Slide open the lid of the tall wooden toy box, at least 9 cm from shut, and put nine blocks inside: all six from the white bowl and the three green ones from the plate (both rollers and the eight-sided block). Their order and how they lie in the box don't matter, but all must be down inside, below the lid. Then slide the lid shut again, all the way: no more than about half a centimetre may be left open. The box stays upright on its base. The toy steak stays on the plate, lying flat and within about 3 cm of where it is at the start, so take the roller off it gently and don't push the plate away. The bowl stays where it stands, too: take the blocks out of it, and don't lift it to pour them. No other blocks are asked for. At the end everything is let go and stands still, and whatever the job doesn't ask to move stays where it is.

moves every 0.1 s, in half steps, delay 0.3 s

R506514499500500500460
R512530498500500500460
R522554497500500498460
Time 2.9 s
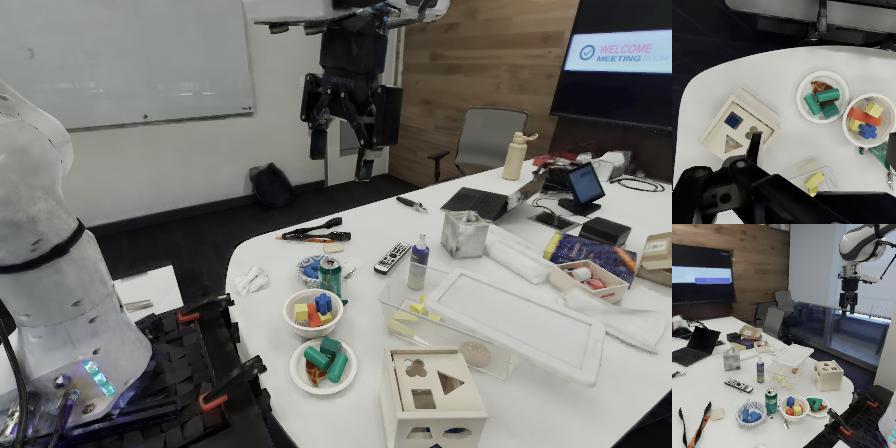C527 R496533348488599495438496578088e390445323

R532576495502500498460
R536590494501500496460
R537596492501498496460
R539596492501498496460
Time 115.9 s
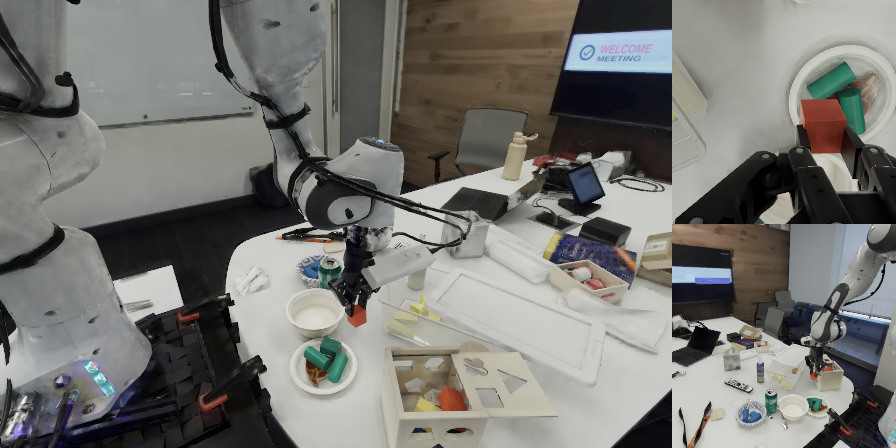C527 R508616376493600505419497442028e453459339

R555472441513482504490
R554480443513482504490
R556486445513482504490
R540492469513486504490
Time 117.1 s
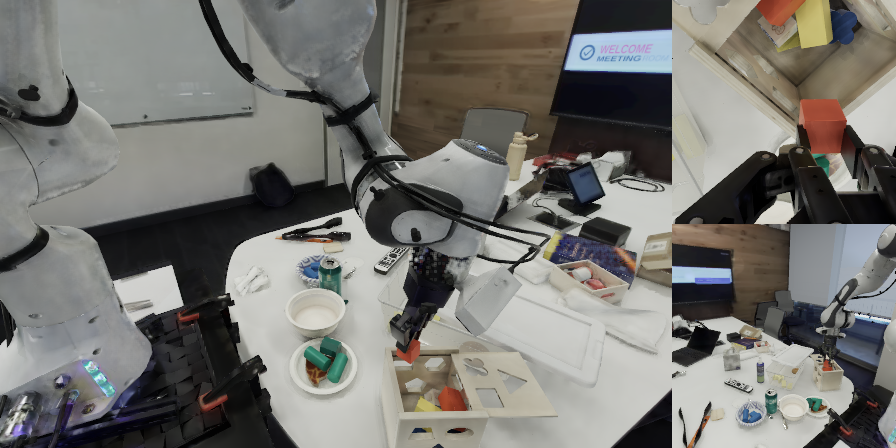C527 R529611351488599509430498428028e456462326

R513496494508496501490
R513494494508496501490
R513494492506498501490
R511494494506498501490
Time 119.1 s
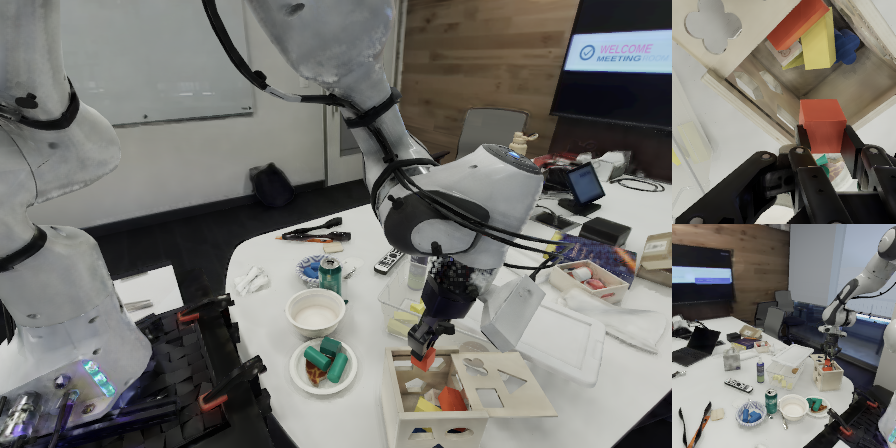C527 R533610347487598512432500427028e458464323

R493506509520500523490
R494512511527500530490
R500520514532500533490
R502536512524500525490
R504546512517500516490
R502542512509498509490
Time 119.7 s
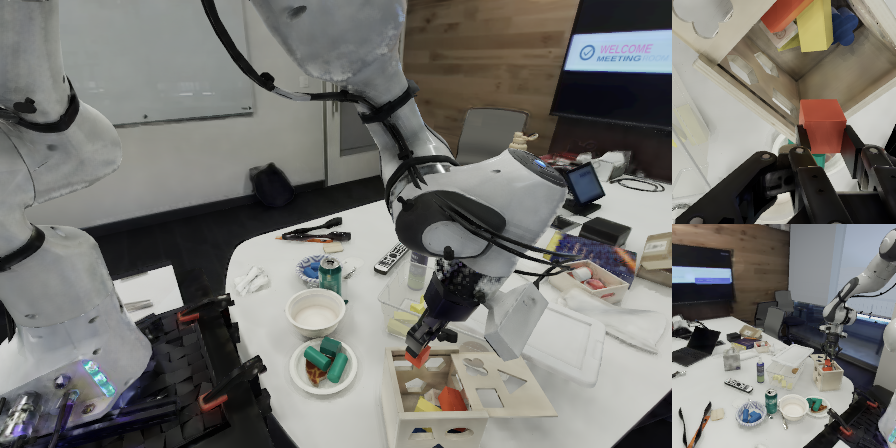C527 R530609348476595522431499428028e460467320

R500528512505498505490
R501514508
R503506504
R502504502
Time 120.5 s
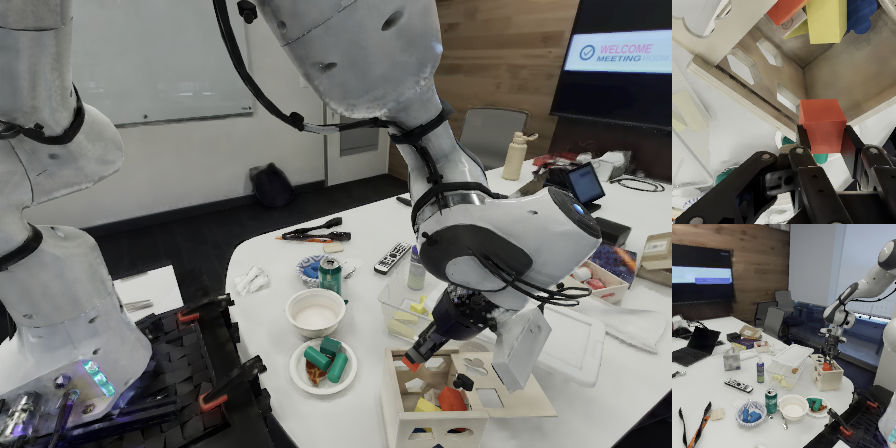C527 R531614350470591528431500427028e465473316

R502566498
R505580495
R509586493
R509568493495498495490
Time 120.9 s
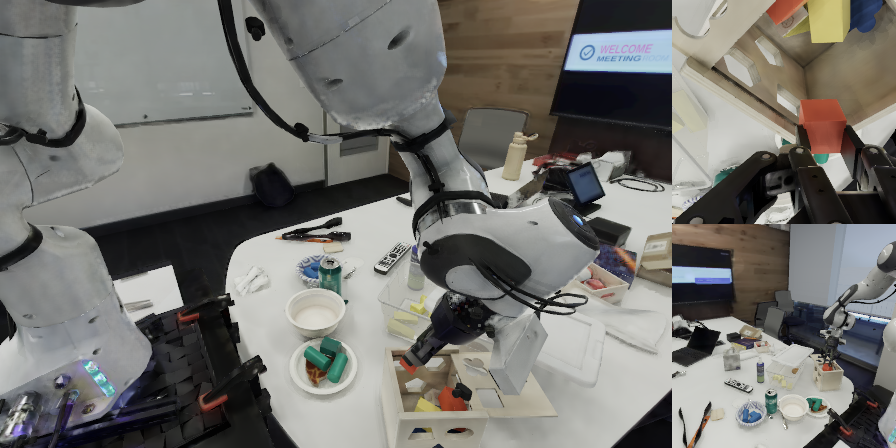C527 R530618351468590530431500428028e467476315

R511564490493498495490
R511556490493498495490
R510546488493496495490
R510544488493496495490
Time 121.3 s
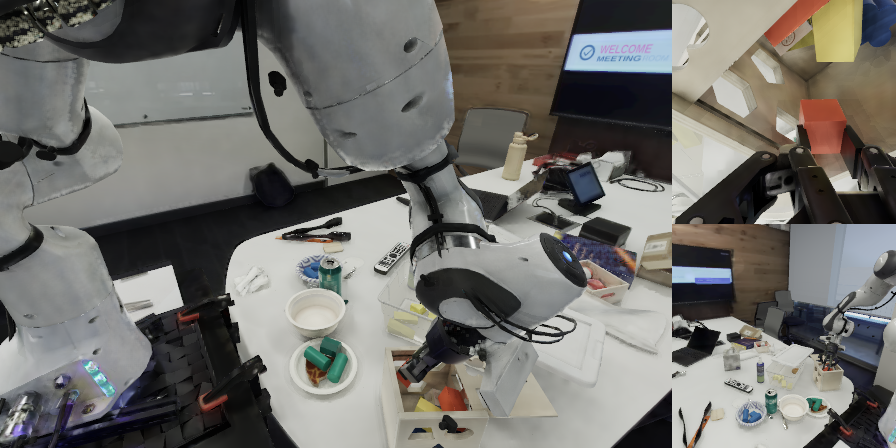C527 R529628351468589531430500428028e471482314

R510542488493496495490
R510538488493496495490
R508536489493496495490
R508536489491496495490
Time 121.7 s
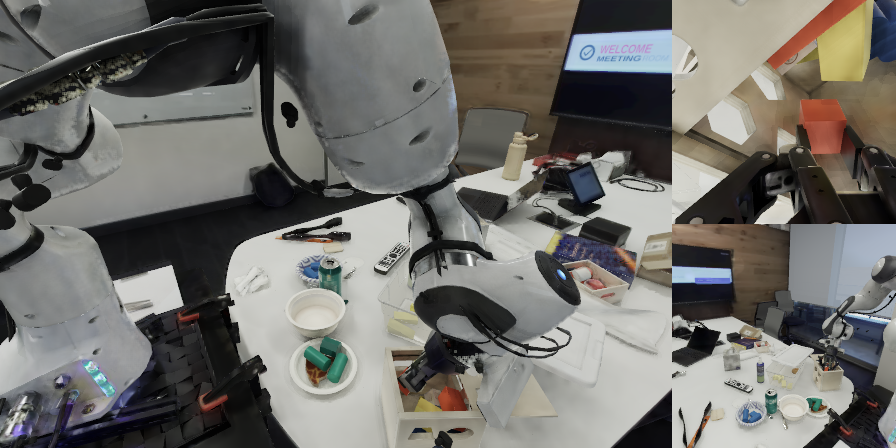C527 R530633351468589532430500428028e473486314

R508534489491496495490
R506532489491496493490
R506530489493496493490
R506524489493498495514
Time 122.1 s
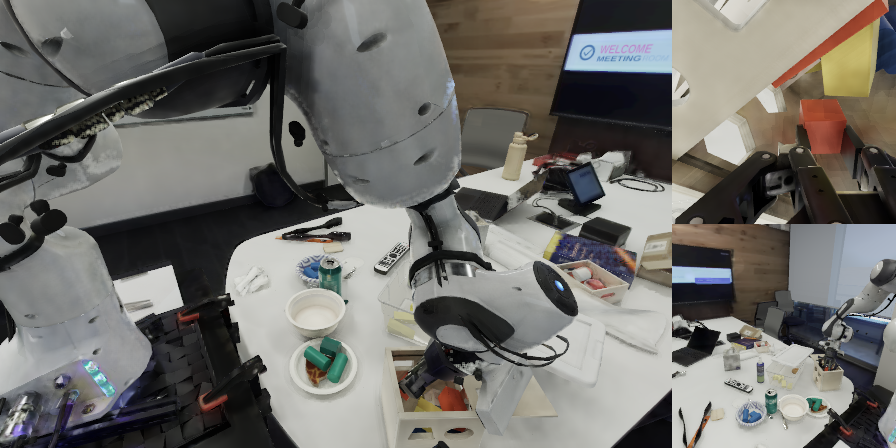C527 R530636351468589531430500428028e474488314

R506520489493498495508
R506516487493496495508
R506514489493496495500
R506512489493496495500
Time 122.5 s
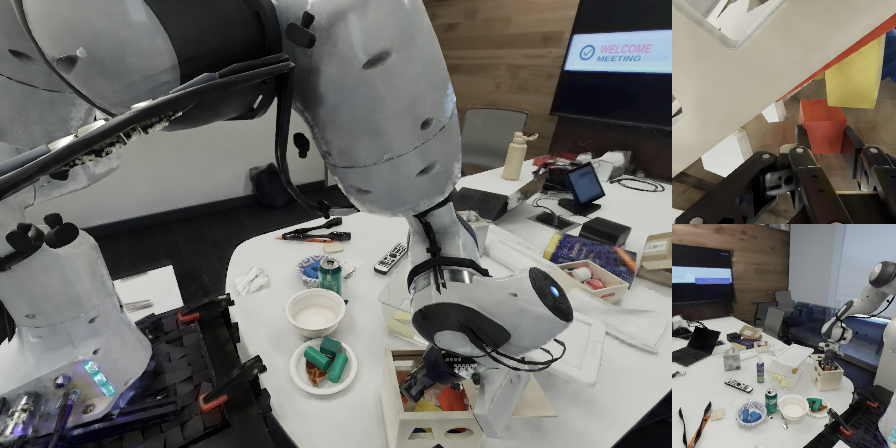C527 R530638351468589531430500428032e475490314

R504512489493496495500
R505510491493498497500
R501508496
R500504498
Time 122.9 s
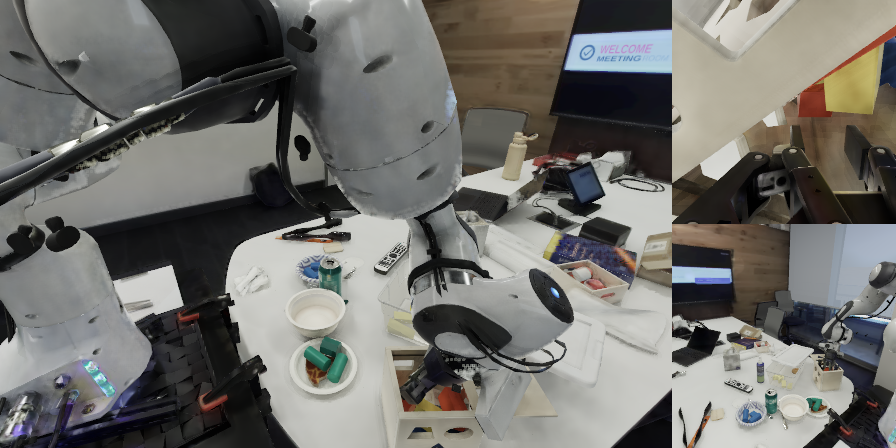C527 R530639350469590530431500427036e475490314

hold
hold
hold
hold
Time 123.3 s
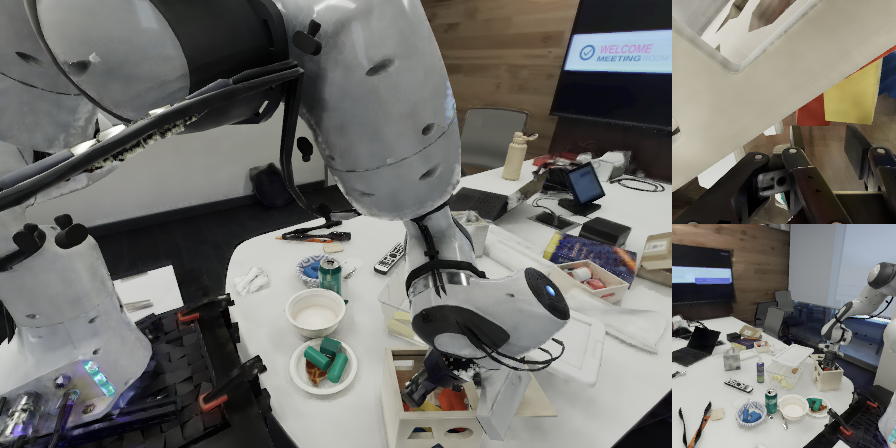C527 R531640350469591528432500427036e475491315

hold
R496484499
R489468498
R489442498
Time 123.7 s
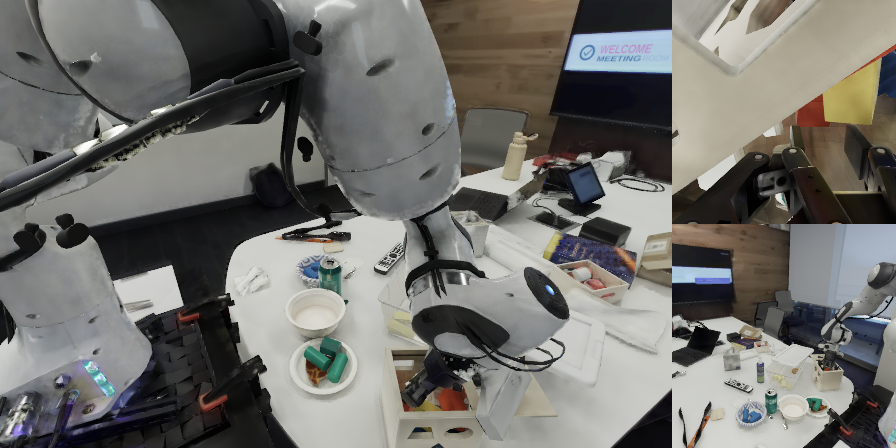C527 R531640350469591528431499427036e475490315

R488416498
R480384503
R472360504
R458362519499512504500
R444374533495524505500
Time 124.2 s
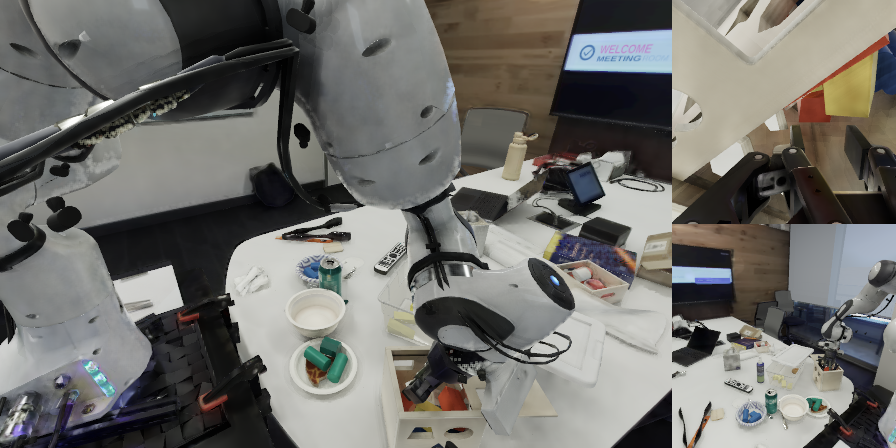C527 R533634349471592527431500427036e473486316

R437408538491536507500
R437436538489544508500
R444460533487550506511
R454474530487552506511
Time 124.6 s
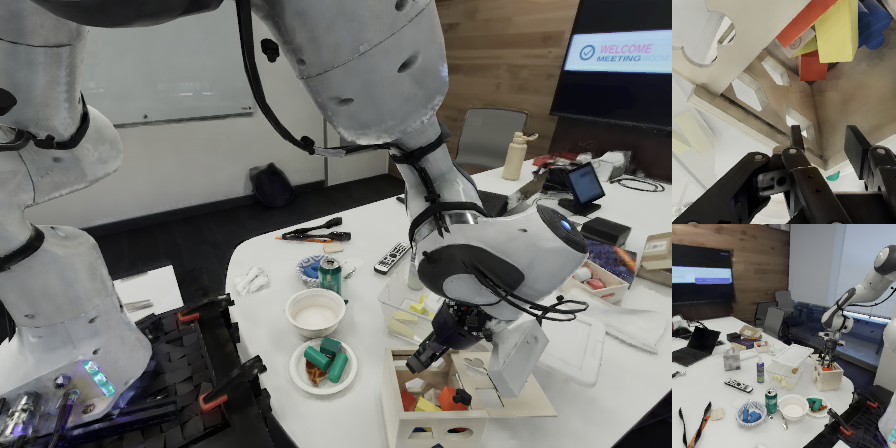C527 R531618352472592526426497433036e467475318

R458480527485554504507
R461482522485554504500
R463482522483554505500
R463482522483554505500
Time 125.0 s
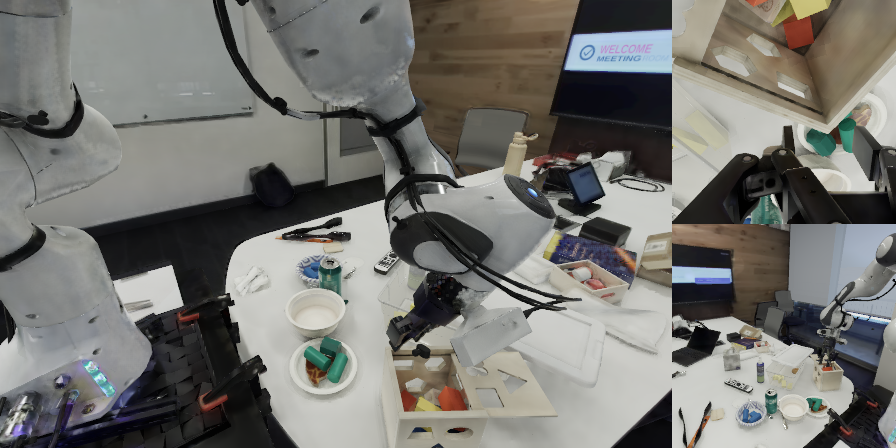C527 R526615357476593526412490454047e462468322

R465484522482556503500
R465484524484556502500
R465486522484556502500
R465488520485554504500
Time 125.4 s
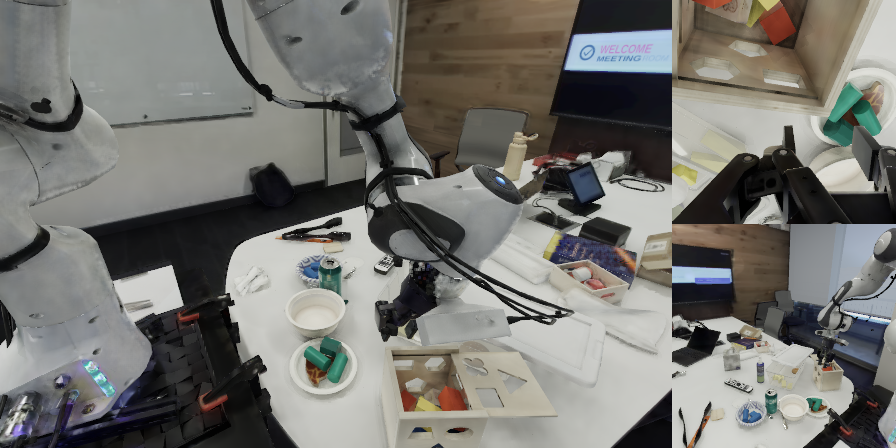C527 R524615361479595523404485476046e460466326

R466490517483554505500
R467490519483556505500
R467492519482556503500
R467492519484556502500
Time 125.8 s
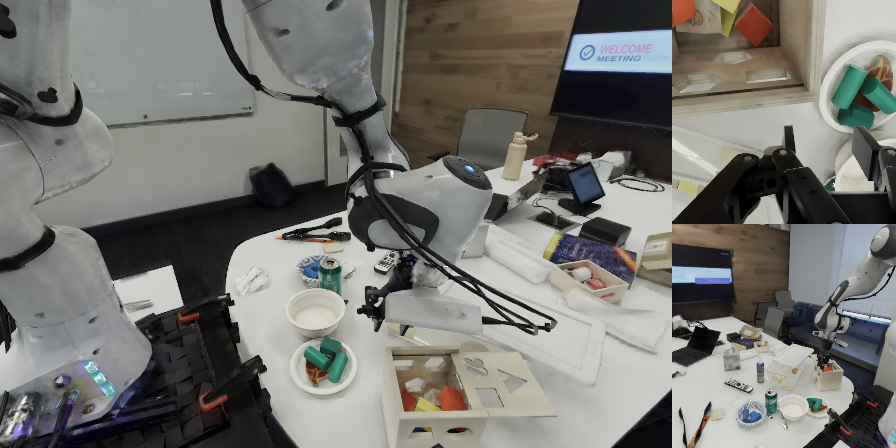C527 R520615365483597519402482507046e458463333

R467494519484556502500
R466494517485556504500
R468496517485556504500
R468498517485556504500
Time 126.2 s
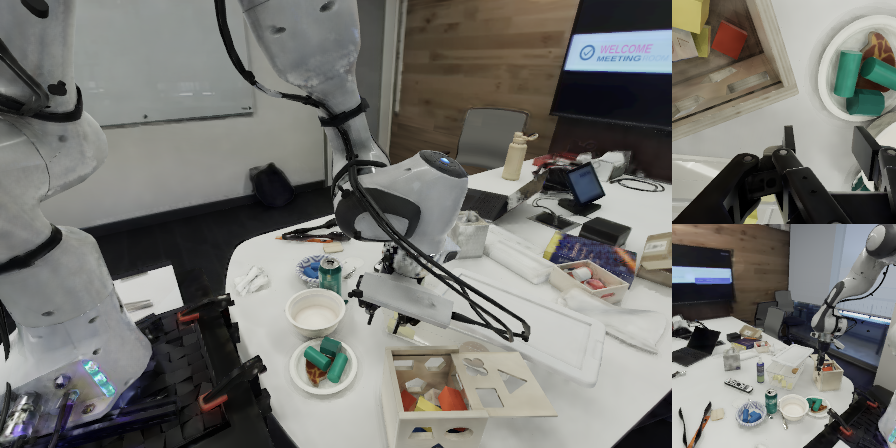C527 R518616369486598514408482535046e457462339

R470500517484554502500
R470500515482554503500
R470502515483554505500
R470504515483554505500
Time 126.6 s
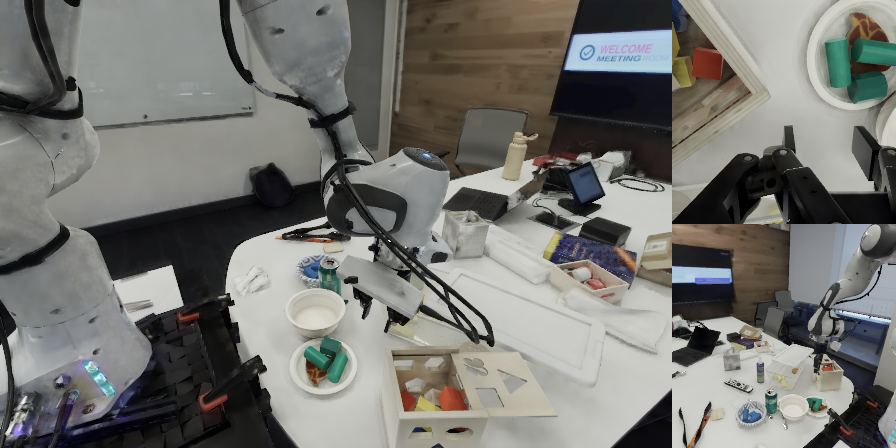C527 R515618372487599509421484560046e456462345

R472506513483554505500
R471510511483554505500
R471514511483554505500
R469518511483554507500
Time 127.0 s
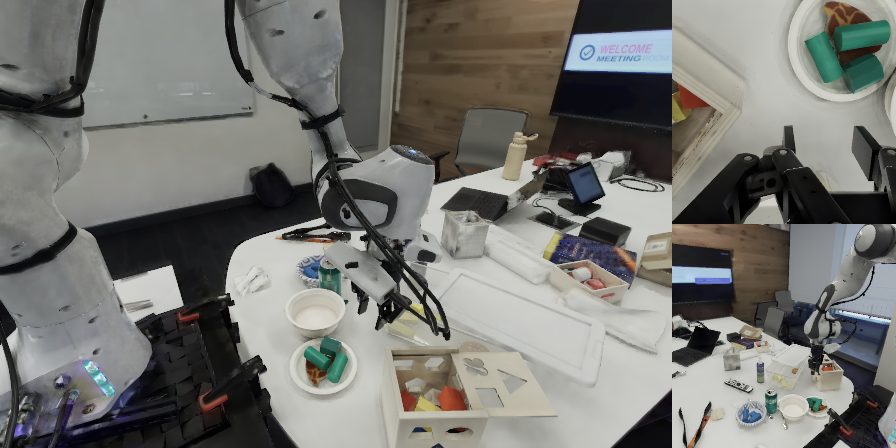C527 R513619376487599503440490580046e455462351

R471520511483554507500
R471522511483554509500
R474522512483554509500
R476522514483554511500
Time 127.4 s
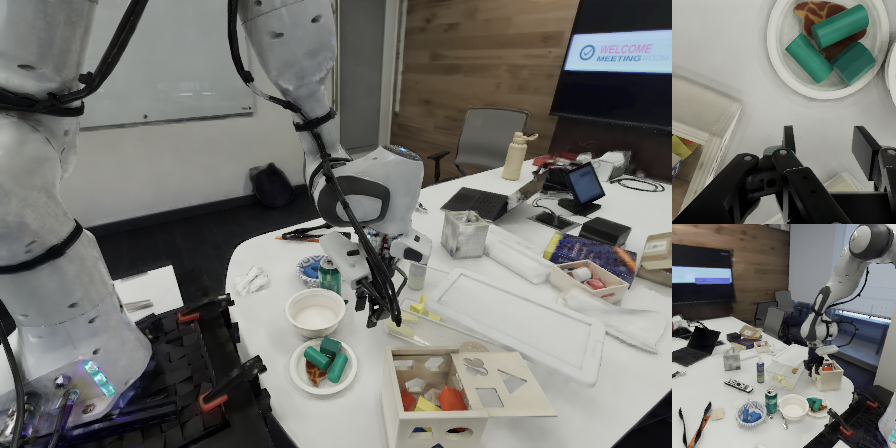C527 R510621378487599498464497593046e454463357

R478522516483554511500
R480522517483556511500
R481524519483556511500
R479524520483556511500
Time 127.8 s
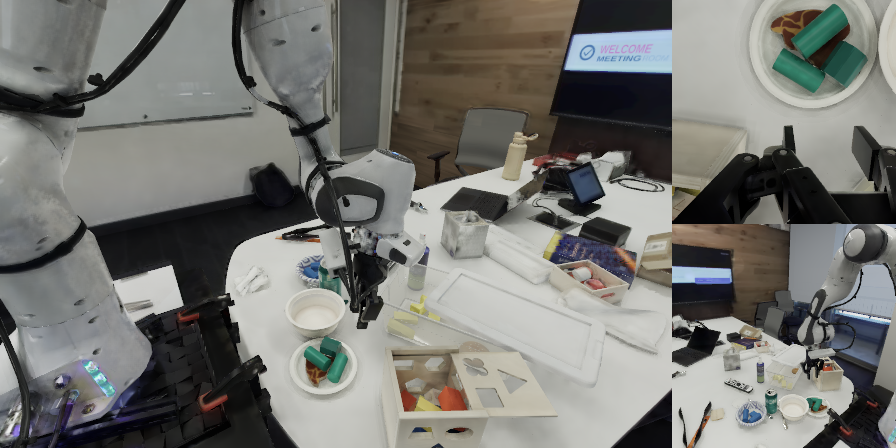C527 R507623380484598493489505599046e453464362

R477528522483556511500
R475532524483556511500
R473534524487544510500
R475534522491532509500
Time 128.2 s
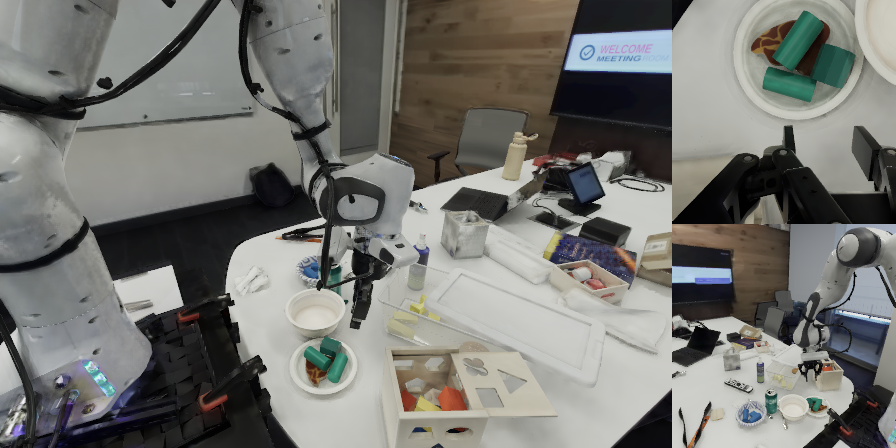C527 R505626383480597490516514598046e454467368

R476530518495522509500
R480524515497518509500
R482518513499514508500
R482516513499510508500
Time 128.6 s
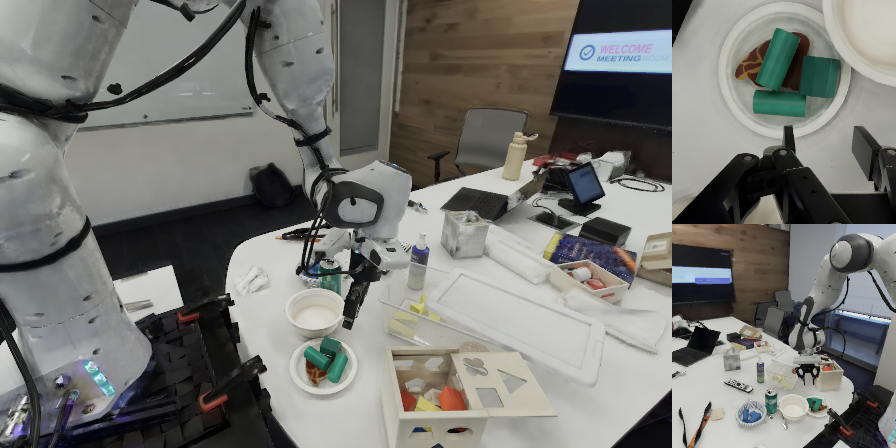C527 R503630386477597488531519593046e454470372

R480516513501508508500
R480516515501506508500
R480514515501506506500
R482512515501506506500
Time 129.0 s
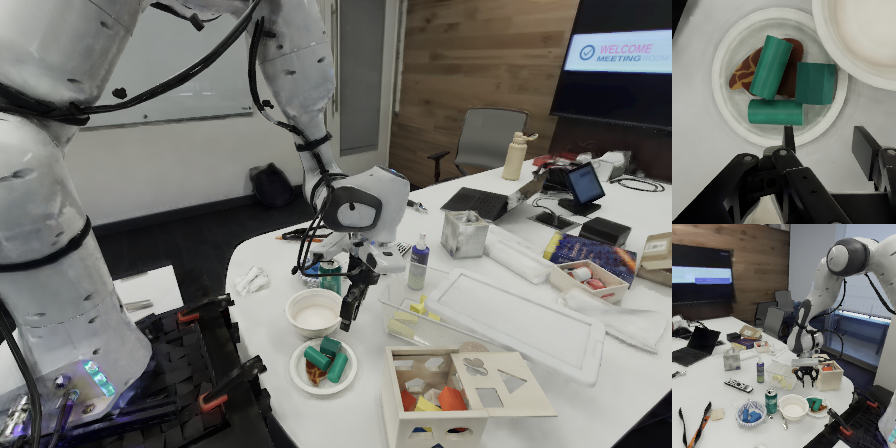C527 R502633387476596488535521591046e455473374

R484508513503506506500
R487506510503504506500
R487504508503504506500
R489504508503504506500
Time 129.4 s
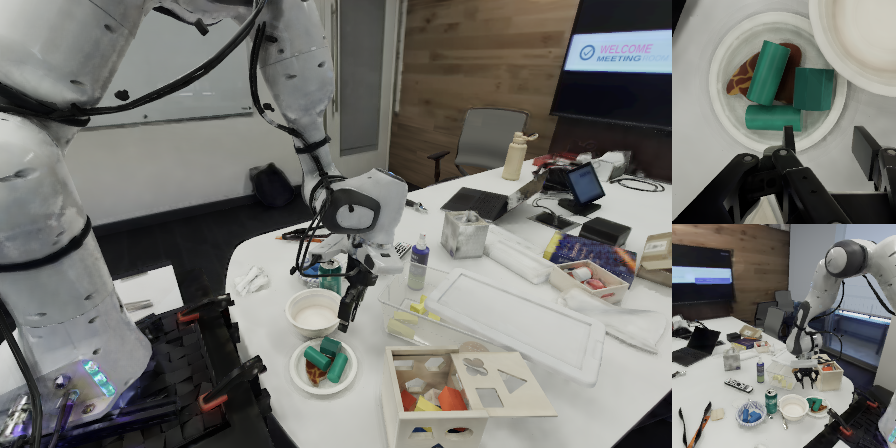C527 R501634388475596487536521591046e455474375

R487504508503504506500
R489504506503504506500
R490502504
R494500503
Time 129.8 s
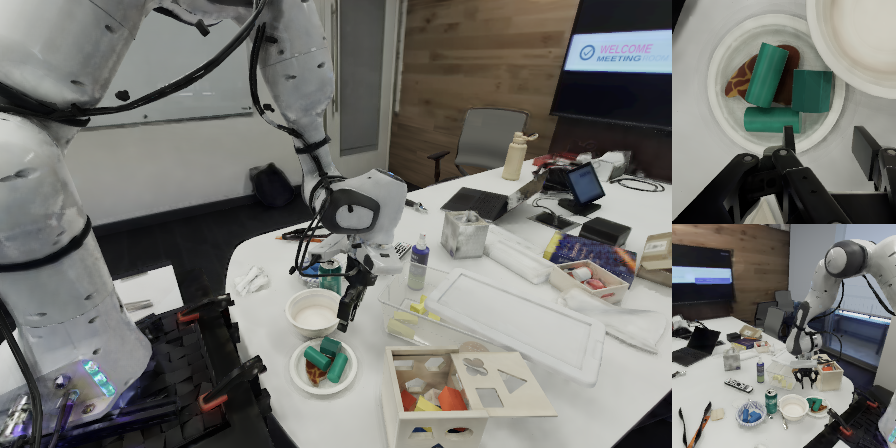C527 R501635389475596488537521591046e455474376

hold
hold
hold
hold
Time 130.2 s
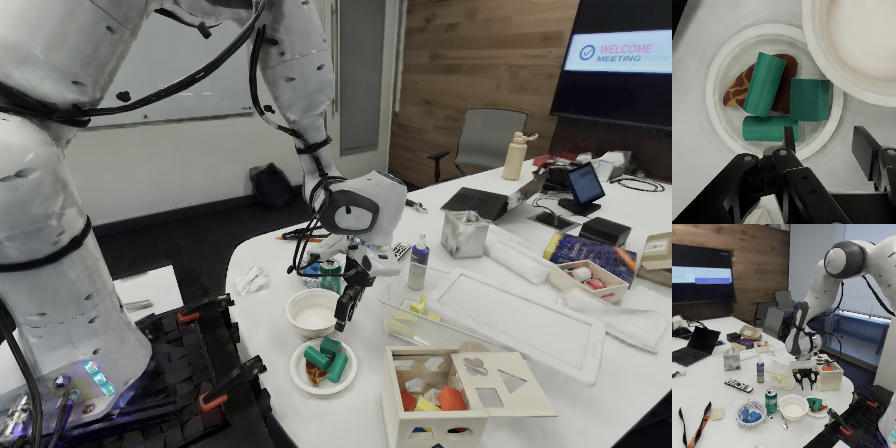C527 R500635389473596488537521590046e455474376

hold
hold
hold
hold
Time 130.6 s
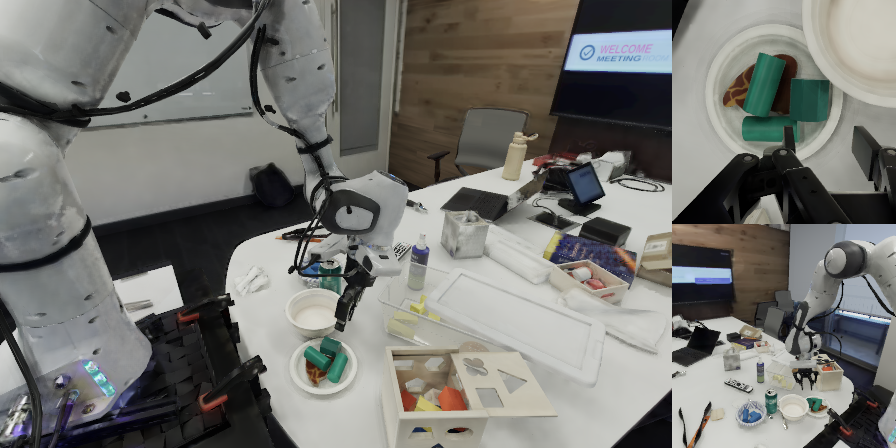C527 R500635389473596489537521590046e456474375

hold
R495514495508506497500
R491528491515512492500
R486544486515510492500
R480554479509506493500
R481552481503502493500
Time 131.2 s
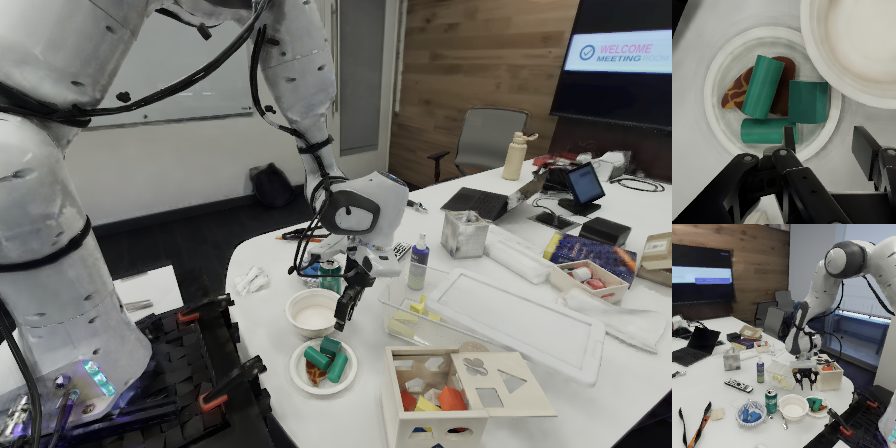C527 R499636390473596493539518590046e457475375

R484546488
R489532494
R493518497
R499508496
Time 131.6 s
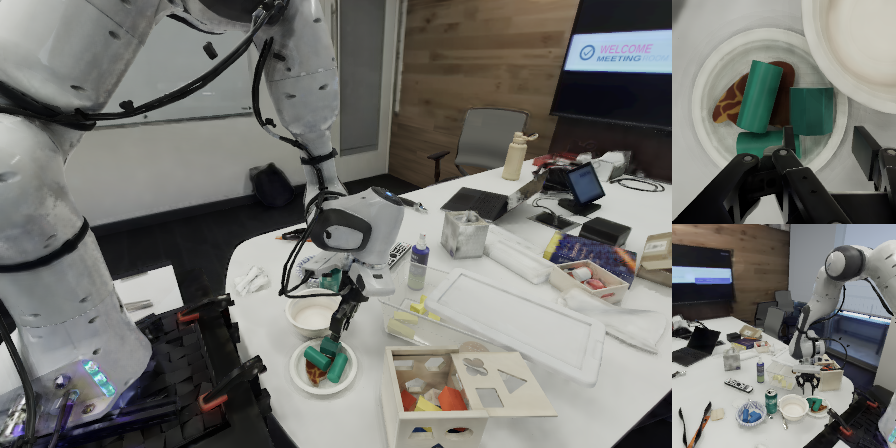C527 R497642388473596497542514590046e460477373

R503502495
R503500495
R503500495
R497514494
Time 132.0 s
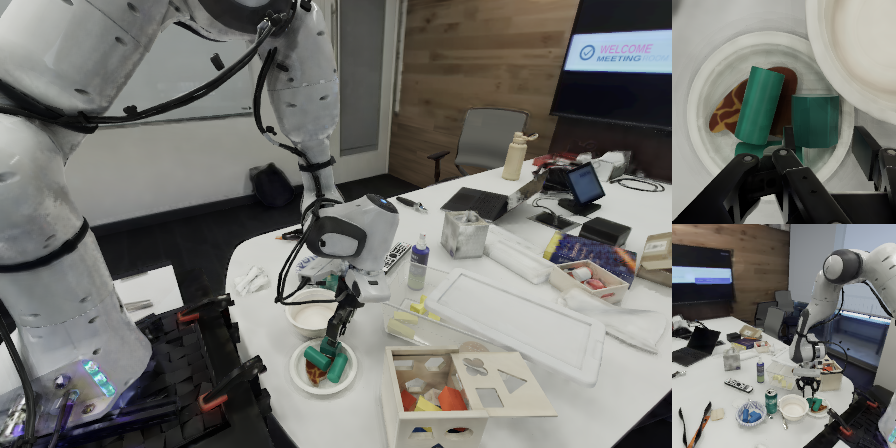C527 R496645388474596497542514590046e462479373

R491526493
R487534494
R487536496
R491532497
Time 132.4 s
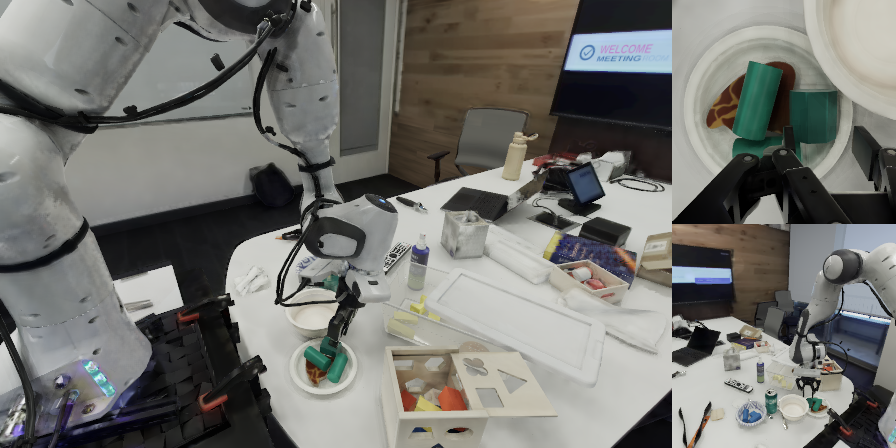C527 R496646388476597497542513590046e462480374

R496526499
R500518502500500500460
R505510503500500500460
R507506505500500500460
